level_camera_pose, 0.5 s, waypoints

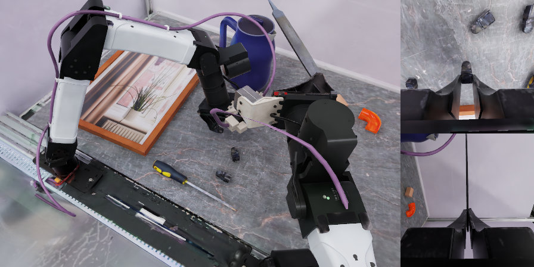R 207 375 420, 6 0 100, 0 -100 0, 4. L 43 656 549, 29 94 -17, -49 -1 -87, 19. Camera 716, 0 78 62, 100 0 0
R552594355506500600500400500004 L511664387529594483451499413019

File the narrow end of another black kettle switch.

R552594355506500600500400500000 L510664387528595483451499413000
